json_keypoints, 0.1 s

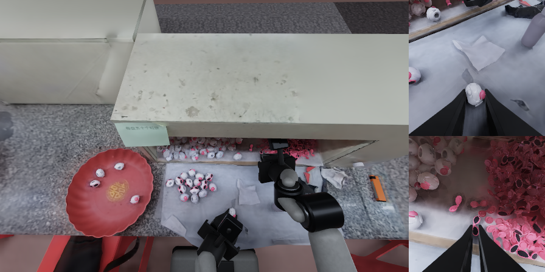R 546 -141 14, 68 12 -72, 19 -98 1, 7. L 370 -26 0, 68 -51 -53, -60 -80 0, 24. Camera 371 44 538, 43 2 -90, 2 -100 -1
{"right": {"points": [465.0, -155.7, 100.5, 543.9, -127.4, 13.6, 549.0, -154.0, 13.8]}, "left": {"points": [288.6, 35.1, 63.6, 357.0, -43.4, 0.1, 383.1, -8.3, -0.1]}}

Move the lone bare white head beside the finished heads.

{"right": {"points": [463.5, -154.6, 103.4, 542.1, -127.5, 16.1, 546.7, -149.6, 16.3]}, "left": {"points": [288.4, 36.4, 67.8, 357.7, -40.6, 4.1, 381.1, -9.6, 4.0]}}
